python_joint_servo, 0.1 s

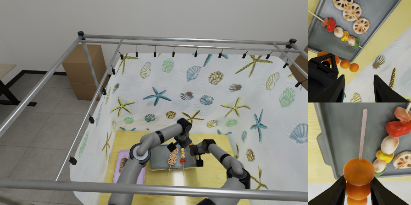R joints -74 46 -88 -73 -76 -40 -5, 476 -258 151, 27 14 -95, -15 98 10, 29. L joints -94 -12 -75 -51 -70 -72 -23, 457 -147 308, 25 -1 -97, 74 65 18, 34. Camera -65 16 1212, 69 2 -72, 6 -100 2
right.servo_j([-1.296, 0.808, -1.541, -1.279, -1.320, -0.700, -0.090])
right.gripper.move(0.029)
left.servo_j([-1.645, -0.204, -1.301, -0.897, -1.226, -1.258, -0.402])
left.gripper.move(0.034)

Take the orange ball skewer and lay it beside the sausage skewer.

right.servo_j([-1.271, 0.823, -1.510, -1.255, -1.290, -0.707, -0.023])
right.gripper.move(0.018)
left.servo_j([-1.645, -0.265, -1.303, -0.799, -1.081, -1.243, -0.538])
